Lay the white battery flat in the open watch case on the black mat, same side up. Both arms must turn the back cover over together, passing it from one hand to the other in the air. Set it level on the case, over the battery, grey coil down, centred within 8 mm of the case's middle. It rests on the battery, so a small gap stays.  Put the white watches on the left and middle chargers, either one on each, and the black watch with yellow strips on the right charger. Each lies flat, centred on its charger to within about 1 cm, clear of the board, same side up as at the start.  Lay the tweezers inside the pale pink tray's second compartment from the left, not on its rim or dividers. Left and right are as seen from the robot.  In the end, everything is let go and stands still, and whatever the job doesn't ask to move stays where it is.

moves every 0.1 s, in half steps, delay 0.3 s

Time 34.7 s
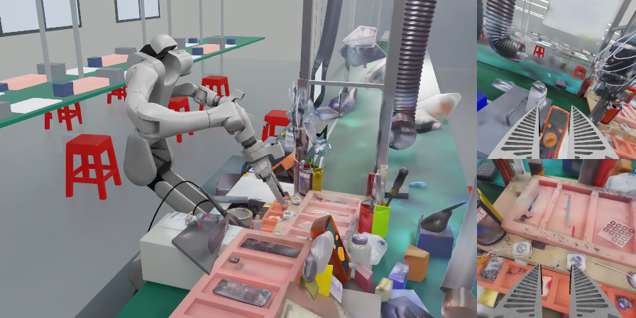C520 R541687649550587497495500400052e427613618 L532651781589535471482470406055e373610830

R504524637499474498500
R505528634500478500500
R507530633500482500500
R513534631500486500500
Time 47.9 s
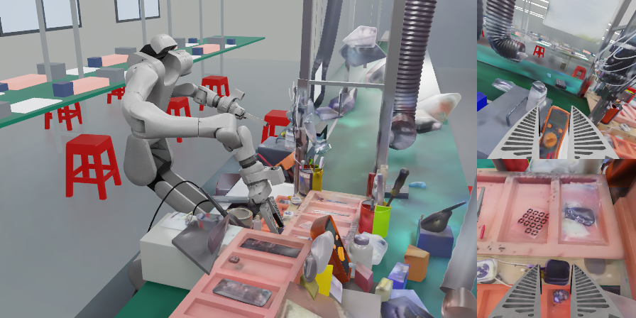C520 R534693601541590485466500406056e421610616 L532651781589535472482470406055e373610830

R474494588486444503494
R472514606487436505491
R465522606487438507494
R459524601488438508494
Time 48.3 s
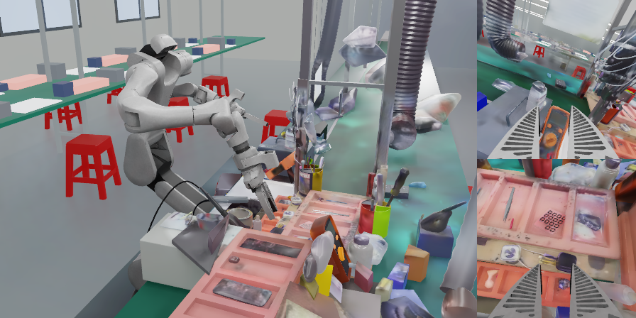C520 R529684613544589490491494401050e417606613 L532651781589535472482470406055e373610830

R452524598489438510500
R447520589489438512500
R448512582488438513500
R444508575488440513500
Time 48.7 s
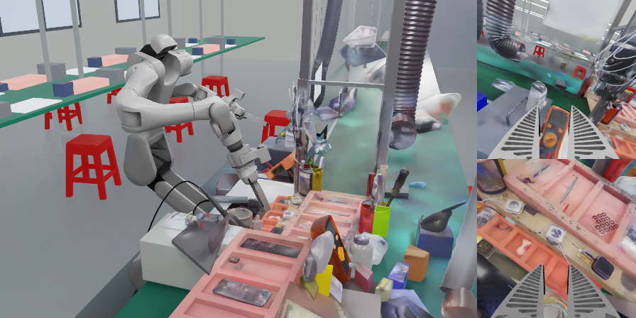C520 R523688632542591500531486406042e415606613 L532651781589535472482470406055e373610830

R443504573488440515500
R425506558488444519500
R410508547485446522500
R398514523484458527500
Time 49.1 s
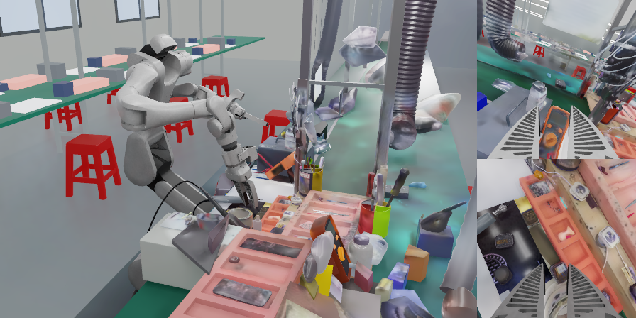C520 R509694648529595508570485430041e415604612 L532651781589535472482470406055e373610830

R396518507484468527500
R433536496487482517500
R468552499493490509500
R487552498
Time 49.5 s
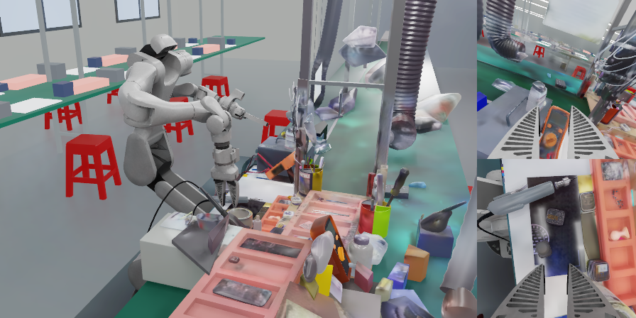C520 R484700656504600503592498462041e417602612 L532651781589535472482470406055e373610830

R494544502e496526508
R500524500e493520505
R492512503
R496504501
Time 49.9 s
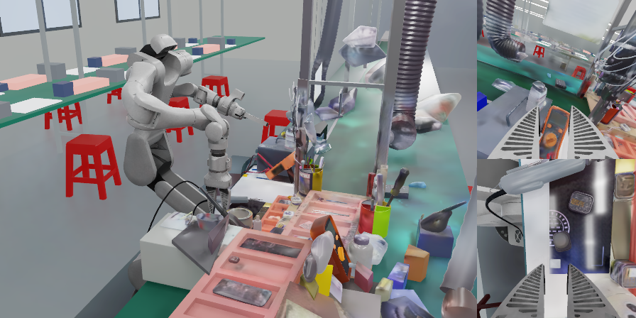C520 R480708655500600500594500466041e418603613 L532651781589535472482470406055e373610830

hold
hold
R504498499
hold
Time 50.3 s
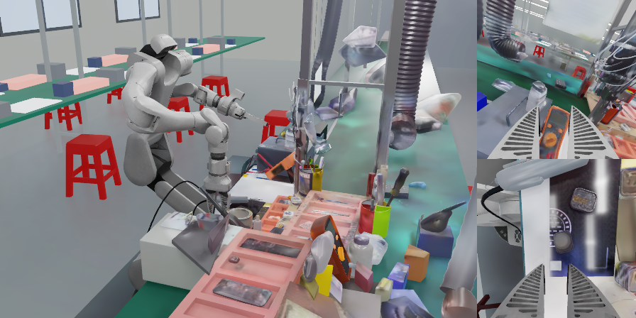C520 R479711655499600500594501466041e417605613 L532651781589535472482470406055e373610830

hold
R500504500
R501508502
R499510503
R499510503
R498510501
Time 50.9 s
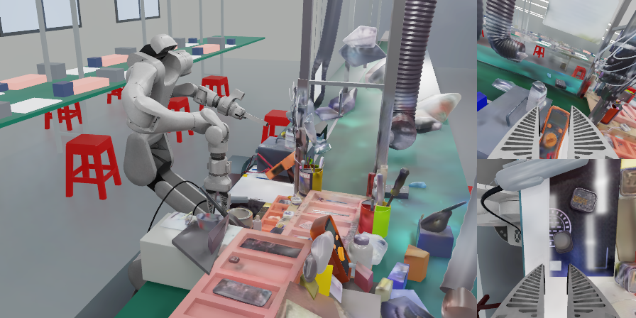C520 R479711655499600500594501466041e417605613 L532651781589535472482470406055e373610830

R498512501
R499510503
R501508502
R500506500
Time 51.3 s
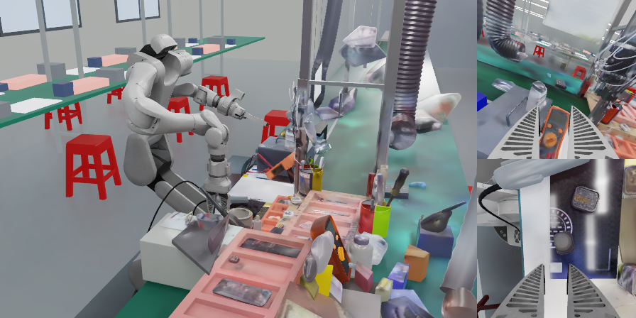C520 R479713656499600500594501466041e417606614 L532651781589535472482470406055e373610830

R500504500
hold
hold
hold
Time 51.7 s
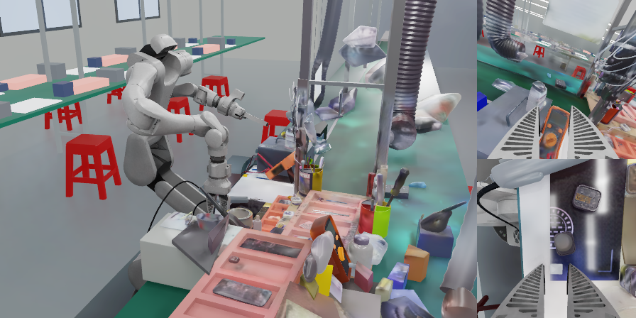C520 R479714656499600500594501466041e417607614 L532651781589535472482470406055e373610830

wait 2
R500500500500502500472
R500500500500502500472
R497500499500502500489
R497500499500500500494
R497500499500500500494
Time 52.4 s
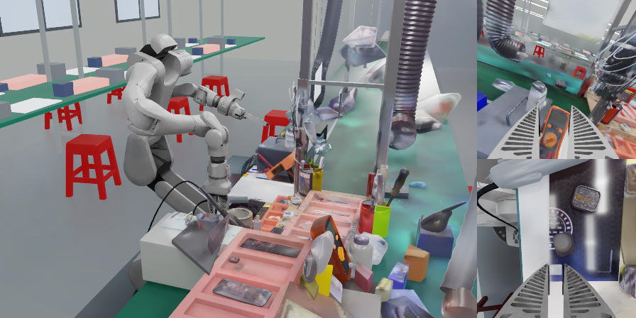C520 R479714656500600500594500466022e417607614 L532651781589535472482470406055e373610830

R498500501500500500494
R500500500500500500504
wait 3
R500482500
R501464502
R530450519500488500500
R558446537499476498500
R581458548501456496500
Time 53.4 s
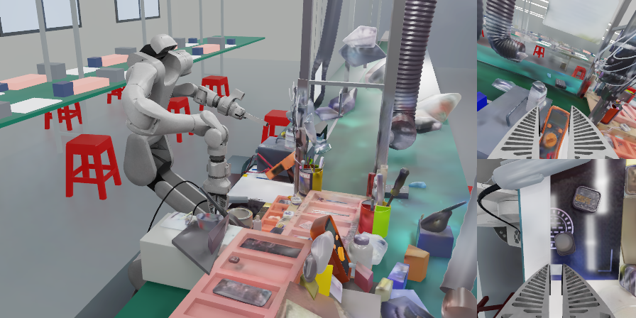C520 R479711656499600500594501466020e419606614 L532651781589535472482470406055e373610830

R581474550501440497500
R572482542501434497500
R564484537499434496500
R552488533499436498500e551458512
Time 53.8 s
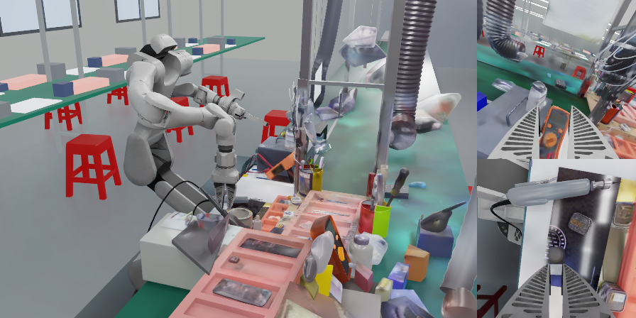C520 R488705663499600500599501487020e427602615 L532651781589535472482470406055e373610830

R547490530499436498500e549456512
R554484526501434496500
R547488524501434497500
R532494518500442500500
